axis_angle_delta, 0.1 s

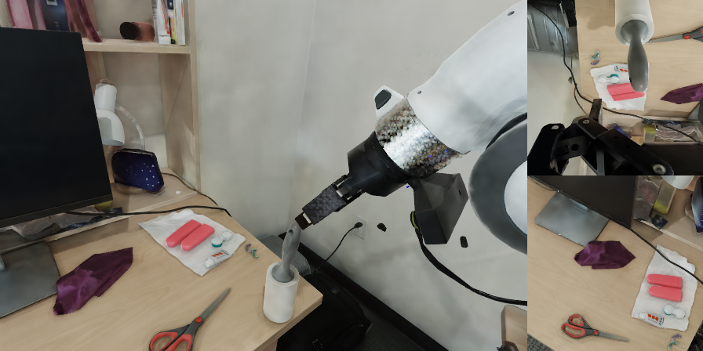R 469 -47 279, 56 -6 -83, 11 99 0, 88. Camera 326 320 527, 51 -74 -44, -80 -59 7

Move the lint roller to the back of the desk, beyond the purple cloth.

position: 1.0 -0.1 -2.4; rotation: -0.07 -1.00 0.05 0.6; gripper: 7.0
